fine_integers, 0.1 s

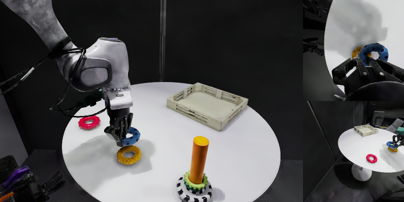R 485 -18 68, -3 -3 -100, 94 33 -4, 21. Camera 187 -481 528, 61 63 -48, 72 -69 -1
48547,-1758,6839,-18094,-25567,706,2078

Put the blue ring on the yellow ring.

47184,-3301,7163,-18061,-25753,52,3
